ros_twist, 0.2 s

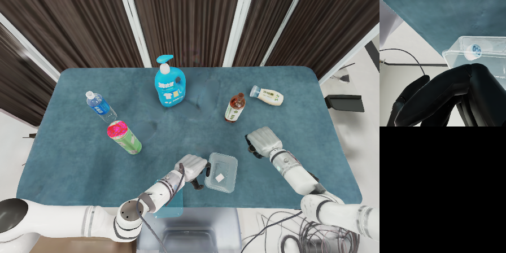R 451 -294 91, -11 32 -94, 94 33 0, 29, tips -28 97 118, -47 121 140, -53 91 109, -55 90 77, -78 87 74. L 334 -94 100, -48 -59 -65, 86 -48 -19, 37, tips 10 94 122, 30 126 144, 25 93 80, 41 90 72, 60 84 65. Camera 257 -35 766, 40 -1 -91, -3 -100 0

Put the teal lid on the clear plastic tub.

right_twist: {linear: {x: -0.121, y: 0.242, z: 0.030}, angular: {x: 0.00, y: -0.01, z: 0.56}}
right_gripper: {position: 0.000}
right_thumb: {thumb_x: 0.000, thumb_y: 0.000, thumb_z: 0.000}
right_index: {index_x: 0.000, index_y: 0.000, index_z: 0.000}
right_middle: {middle_x: 0.000, middle_y: 0.000, middle_z: 0.000}
right_ring: {ring_x: 0.000, ring_y: 0.000, ring_z: 0.000}
right_little: {little_x: 0.000, little_y: 0.000, little_z: 0.000}
left_twist: {linear: {x: -0.042, y: 0.125, z: 0.010}, angular: {x: -0.43, y: 0.82, z: 0.93}}
left_gripper: {position: 0.037}
left_thumb: {thumb_x: 0.000, thumb_y: 0.000, thumb_z: 0.000}
left_index: {index_x: 0.000, index_y: 0.000, index_z: 0.000}
left_middle: {middle_x: 0.000, middle_y: 0.000, middle_z: 0.000}
left_ring: {ring_x: 0.000, ring_y: 0.000, ring_z: 0.000}
left_little: {little_x: 0.000, little_y: 0.000, little_z: 0.000}
